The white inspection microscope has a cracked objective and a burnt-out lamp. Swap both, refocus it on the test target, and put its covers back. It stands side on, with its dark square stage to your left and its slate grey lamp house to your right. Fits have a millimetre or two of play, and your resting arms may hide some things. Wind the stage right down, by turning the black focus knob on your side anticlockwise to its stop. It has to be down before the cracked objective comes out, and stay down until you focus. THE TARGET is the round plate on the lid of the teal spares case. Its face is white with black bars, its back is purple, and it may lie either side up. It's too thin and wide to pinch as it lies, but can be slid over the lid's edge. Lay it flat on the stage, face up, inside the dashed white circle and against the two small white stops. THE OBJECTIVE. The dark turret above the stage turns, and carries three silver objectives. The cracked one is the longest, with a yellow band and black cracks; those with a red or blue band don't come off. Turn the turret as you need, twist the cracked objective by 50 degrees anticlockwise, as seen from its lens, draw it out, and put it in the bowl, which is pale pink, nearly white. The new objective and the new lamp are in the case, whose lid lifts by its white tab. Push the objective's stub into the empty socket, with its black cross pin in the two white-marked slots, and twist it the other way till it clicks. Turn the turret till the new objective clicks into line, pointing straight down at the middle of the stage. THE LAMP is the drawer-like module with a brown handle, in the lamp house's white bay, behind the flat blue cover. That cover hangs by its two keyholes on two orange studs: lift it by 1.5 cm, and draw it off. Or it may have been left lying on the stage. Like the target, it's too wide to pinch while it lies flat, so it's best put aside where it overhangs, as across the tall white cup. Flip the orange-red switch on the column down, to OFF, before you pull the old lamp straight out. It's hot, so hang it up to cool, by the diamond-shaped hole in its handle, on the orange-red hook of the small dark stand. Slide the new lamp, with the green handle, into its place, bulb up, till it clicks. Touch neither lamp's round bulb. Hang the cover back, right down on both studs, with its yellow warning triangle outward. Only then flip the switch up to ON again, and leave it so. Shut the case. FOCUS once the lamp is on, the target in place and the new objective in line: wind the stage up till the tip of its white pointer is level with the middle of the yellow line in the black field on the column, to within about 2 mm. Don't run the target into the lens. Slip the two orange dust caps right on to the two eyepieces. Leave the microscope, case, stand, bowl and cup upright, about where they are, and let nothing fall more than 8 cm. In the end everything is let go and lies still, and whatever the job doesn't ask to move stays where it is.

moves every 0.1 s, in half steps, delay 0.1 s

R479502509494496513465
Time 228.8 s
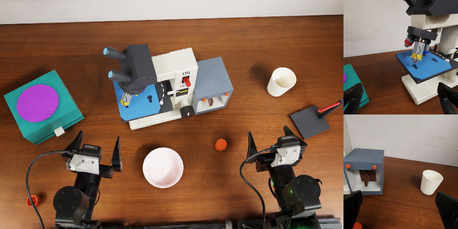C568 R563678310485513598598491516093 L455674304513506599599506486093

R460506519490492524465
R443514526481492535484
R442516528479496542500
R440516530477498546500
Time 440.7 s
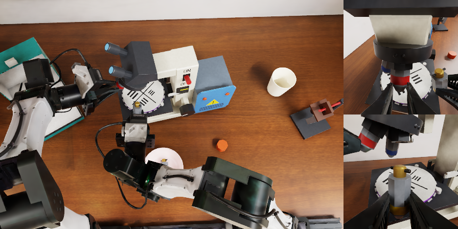C568 R476687326499513599600507500024 L463673338585533541542505409019

L529510491497504505500
L529510491497504505506
L529510491497504505500
L529510493492516503500
L528510495490526502500
R500500512500504500490 L526508500494532501500
R499500520498508500490 L529510501504532499500
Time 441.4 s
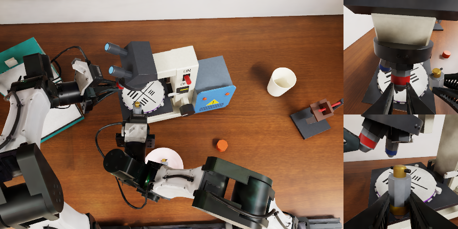C568 R476687326499513599600506500024 L463673338587536534538498407016

R498498525498508500490 L528510499508530499500
R504496526499510504490 L530510499510528498500
R508496521499508506490 L530510497510522498500
R507494515499508506490 L530512497510516498500
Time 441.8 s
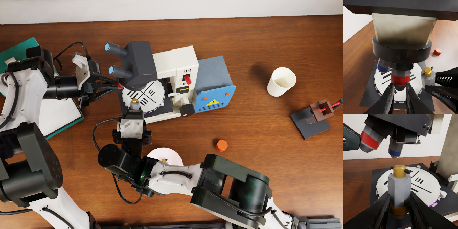C568 R474687328501514599600503498024 L463673339590536524528495404016

R507490515501506506490 L530512495508512499500
R507486517501506508490 L532512495504512499500
R509484519501508506490 L531512493500510498500
R506488513501506506490 L531512493500510498500
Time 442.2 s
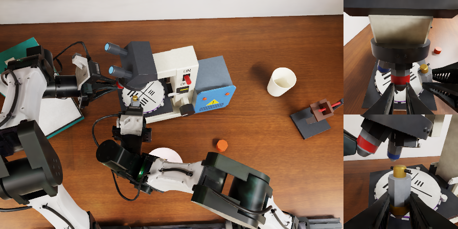C568 R475687330503515599600503497024 L463673339590536524526499403016

R506490509501504506490 L531512493500510498500
R507492505501504506490 L531512493500510498500
R507494505501504506490 L532512495500510498500
R505492505501504506490 L532512495498510498500
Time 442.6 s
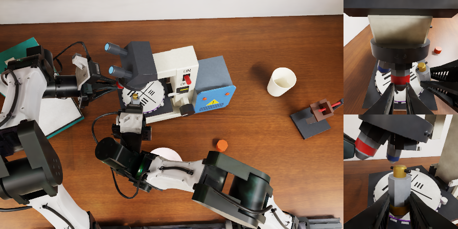C568 R475686331504516599600503496024 L463673339590536524526499403016

R505492505501504506490 L532512495498510498500
R505492505503504506490 L532512495500508498500
R505492503 L532512495500508498500
R504494501 L531512493497508496500
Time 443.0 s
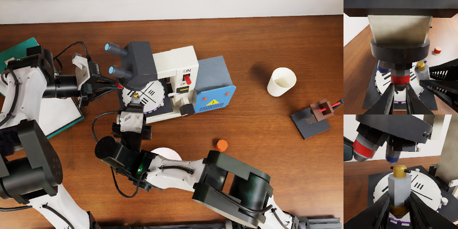C568 R475686331504516599600505495024 L463673339590536523525499403016

R504496499 L531512493497508496500
R504496499 L531512493497508496500
R504496499 L531512493498508498500
L531512493498508498500
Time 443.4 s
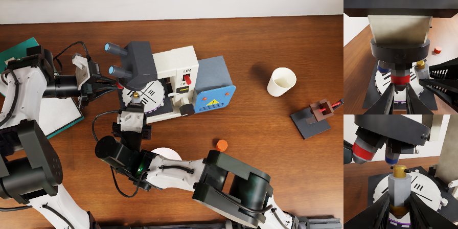C568 R475685332505515599600506494024 L463673339590536523525499403016

L531512493497508496500
L531512493497508496500
L531512493498508498500
L525508494498508498529
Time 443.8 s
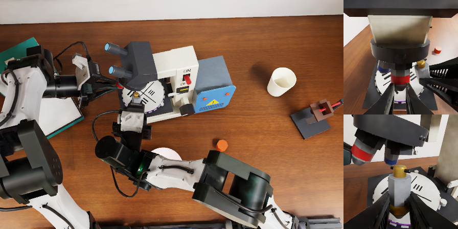C568 R475685332505515599600506494024 L463673339590536523525499403016

L519506495500508498529
L506502499500504498513
L487496504
L483494505504498501500
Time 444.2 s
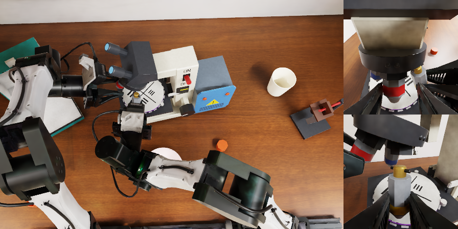C568 R475685332505515599600506494024 L466674338592535519521498402044

L479494506506498501500
L474496504504496501500
L477496506504496501500
L483498505
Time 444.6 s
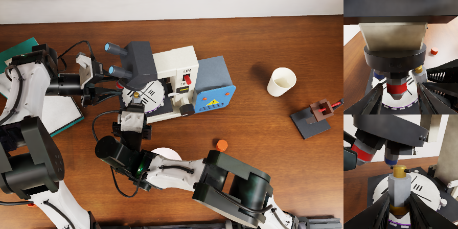C568 R475685332505515599600506494024 L465672339592535519521500402044

L486500502
L488502502
L488502502
L488502502
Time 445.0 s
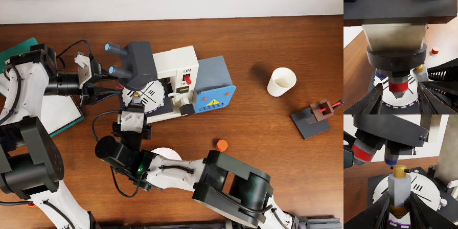C568 R475685332505515599600506494024 L464672339592535520521501402044

L490502502
L494502501
hold
hold
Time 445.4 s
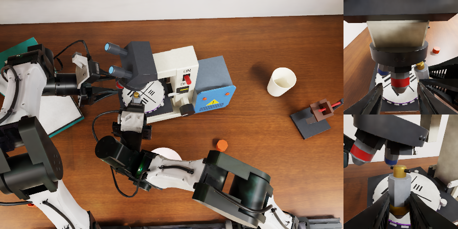C568 R475685332505515599600506494024 L463672339591535521522501402044

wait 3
L506504501
L512506502
L512506500
L517508495494500499500
L521510492494500499500
L523512490491500497500
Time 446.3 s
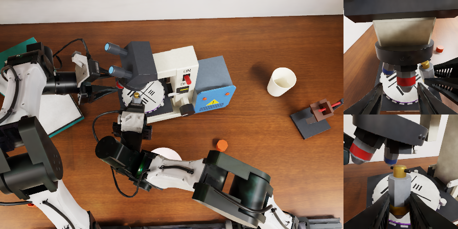C568 R475685332505515599600506494024 L462673341591535523523505403044

L528510487489500498500
L531506489491502497500
L528502487491502497500
L522498486494502499500
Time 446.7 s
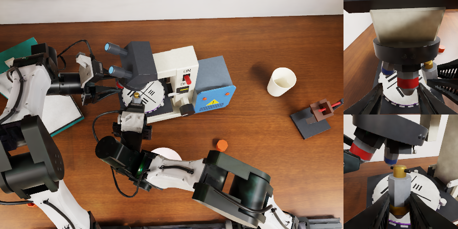C568 R475685332505515599600506494024 L464675342591535523523503403044

L518498487
L516496487
L516496485
L516496485
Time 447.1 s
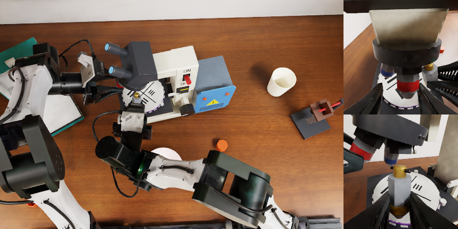C568 R475685332505515599600506494024 L465675342591535522523502403044

L512494488
L507490493
L502490498
L502494498
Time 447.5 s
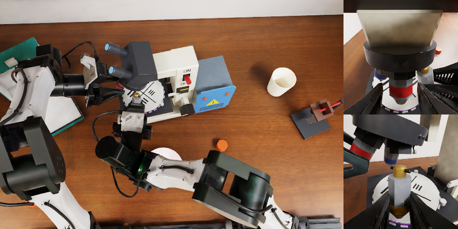C568 R475685332505515599600506494024 L467675340591535521522500403044

hold
hold
R501498506500498500490 L500502500500500500470
R504498512 L500502500500500500470
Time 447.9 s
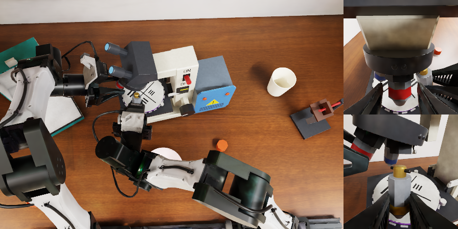C568 R475685332505515599600506494024 L467675340591535521522500403036

R504500512 L500502500500500500487
R502500514498496500490 L498502500500500500491
R501500516498494500490 L500502500500500500491
R500500514498494500490 L500500500500500500491
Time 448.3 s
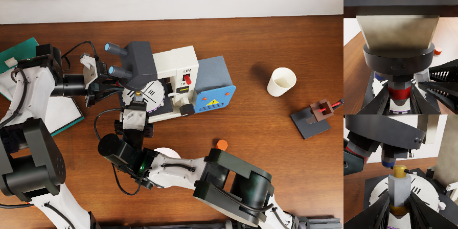C568 R477685333505514599600507494024 L467675340591535521523500403024

R497502509
R496504503
R494502501
R494502501
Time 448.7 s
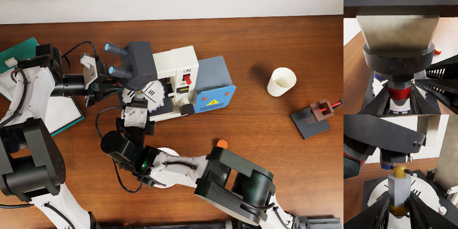C568 R477685335504515599600506495024 L467675340591535521523500403024

R494502501
R496500501
hold
hold
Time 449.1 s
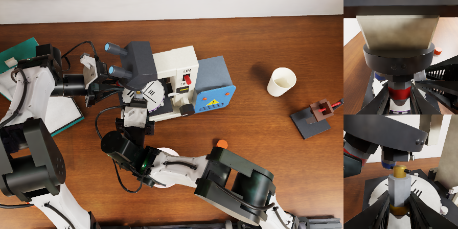C568 R477685335503515599600506496024 L467675340591535521523500403024

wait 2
R500494502
R501492504498504500490
R500492502
R497490505
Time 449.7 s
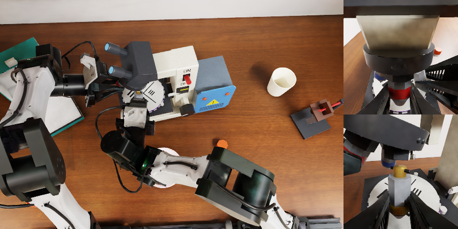C568 R477686334503517599600503496024 L467675340591535521523500403024

R495484505504502510490
R495482505503502508490
R495478507503502508490
R495476509501502508490
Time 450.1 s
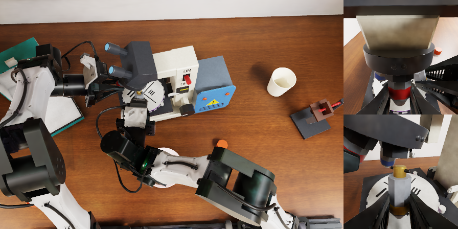C568 R477686334503517599600504496024 L467675340591535521523500403024

R495472509501502506490
R495468509503502506490
R493470509503502508490
R493472509
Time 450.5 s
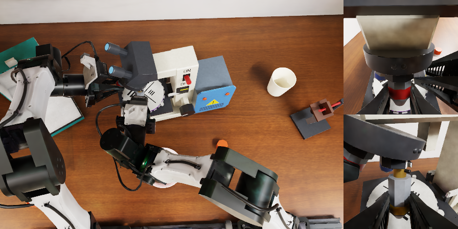C568 R477684335504517599600504495024 L467675340591535521523500403024

R495474509
R497476509
R499478506
R499480506
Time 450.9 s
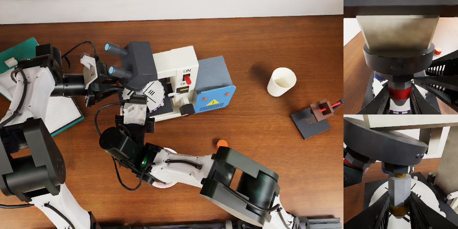C568 R477682335503517599600505496024 L467675340591535521523500403024

R499484506
R499488504
R500494502
R500494502
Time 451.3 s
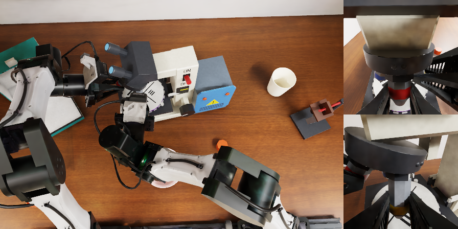C568 R477681336504516599600506495024 L467675340591535521523500403024

R500494502
R500494502
R500494502
R500494502
R500494502
R500494500
R500494500
R500494502
R500494502
R500492502501502504490
R500492502
R500492502
R500492502503490506490
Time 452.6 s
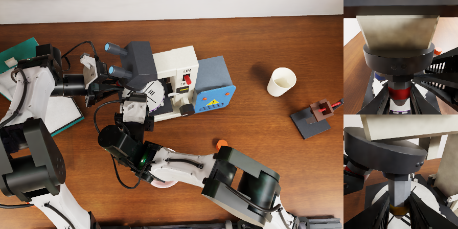C568 R477681336504517598600506495024 L467675340591535521523500403024

R500492502504482510490
R500494500504474510490
R500494500501468506490
R500492500501462506490
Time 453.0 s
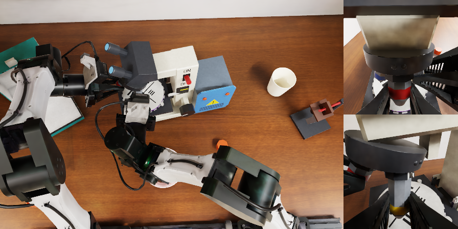C568 R476681336497514599599513501024 L467675340591535521523500403024

R500492500501460506490
R500494498501460506490
R500494498501460508490
R500494498499468504490
